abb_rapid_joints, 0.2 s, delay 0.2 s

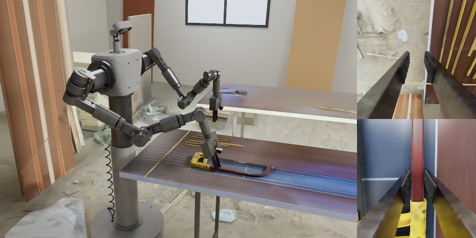R joints 150 -102 -102 -50 -2 92 17, 648 -136 23, 34 -1 -94, -1 -100 0, 24. L joints -123 -80 116 -106 -29 129 -37, 498 401 90, 0 0 -100, 0 -100 0, 26. Camera 984 -1680 867, -32 88 -34, 94 34 0
T_ROB_R: MoveAbsJ [149.6,-102.2,-101.9,-50.4,-1.8,91.7,17.4], vmax, fine, tool0;
T_ROB_R: g_MoveTo 24.3;
T_ROB_L: MoveAbsJ [-123.3,-80.2,116.0,-105.7,-28.7,129.4,-37.1], vmax, fine, tool0;
T_ROB_L: g_MoveTo 26.5;

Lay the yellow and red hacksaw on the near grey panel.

T_ROB_R: MoveAbsJ [149.8,-102.2,-101.8,-50.7,-1.7,92.1,17.4], vmax, fine, tool0;
T_ROB_R: g_MoveTo 59.8;
T_ROB_L: MoveAbsJ [-123.5,-80.0,115.8,-105.6,-28.8,129.2,-36.8], vmax, fine, tool0;
T_ROB_L: g_MoveTo 25.4;
